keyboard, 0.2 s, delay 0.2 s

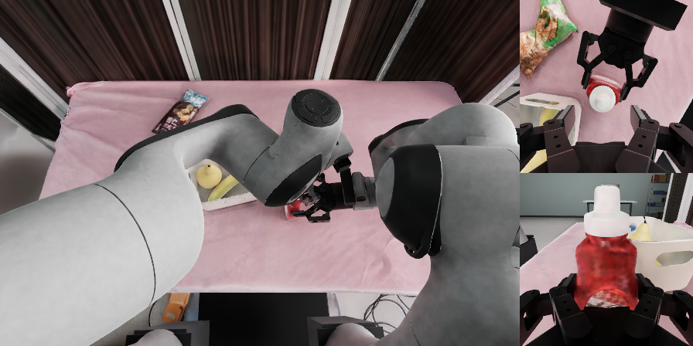R 77 782 256, -98 20 -3, -3 0 100, 65. L 75 654 252, 2 100 3, 38 2 -92, 62. Camera 864, -2 92 40, 100 3 0

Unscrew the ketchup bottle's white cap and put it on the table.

R> x40
